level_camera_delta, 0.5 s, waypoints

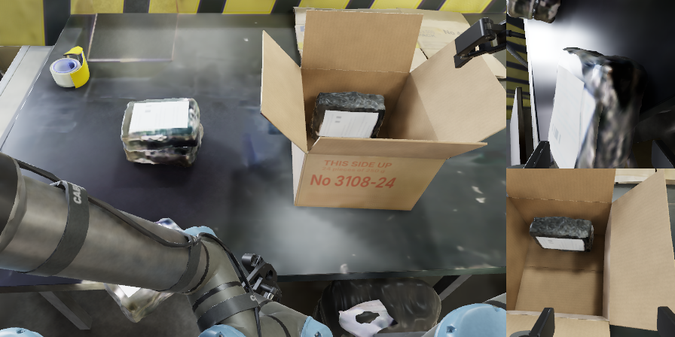R 384 339 515, -1 88 48, 100 -2 4, 87. L -118 699 293, -69 49 53, 45 87 -21, 87. Camera 761, 2 77 64, 100 -3 0

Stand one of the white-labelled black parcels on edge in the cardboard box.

L488515485504522521501
